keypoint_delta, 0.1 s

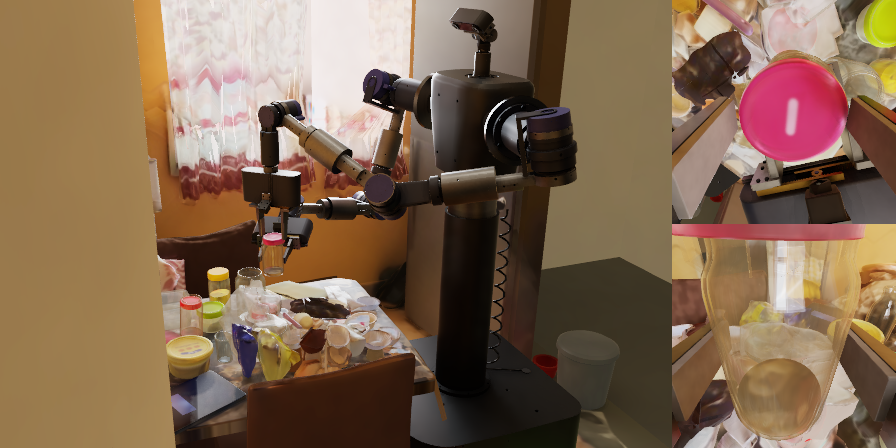R -169 719 1710, -14 21 -97, -99 0 14, 59. L -165 647 1705, 1 100 0, -92 1 39, 58. Camera 932, 0 34 94, 100 0 0

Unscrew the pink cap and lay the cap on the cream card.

R501499499493498501507499499 L501495501502500497493501500
